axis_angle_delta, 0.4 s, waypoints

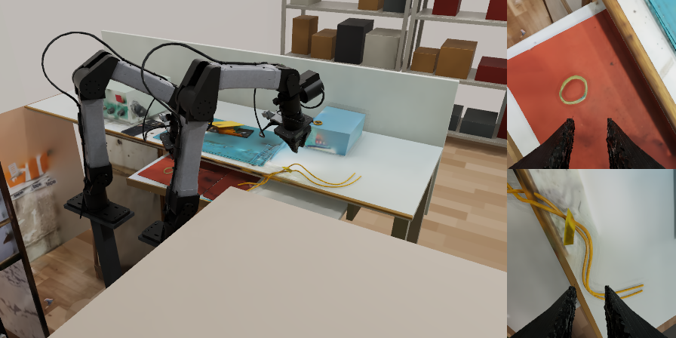R 377 -313 166, 34 -2 -94, 89 -31 33, 26. L 289 85 75, 24 39 -89, 87 -49 2, 30. Camera -669 -777 724, 75 44 -49, 51 -86 0

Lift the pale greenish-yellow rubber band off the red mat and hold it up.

right position: 0.6 -0.1 -2.2; rotation: 0.85 0.43 0.31 0.9; gripper: 2.6
left position: -0.2 0.9 0.1; rotation: 0.90 0.09 0.42 3.0; gripper: 2.9
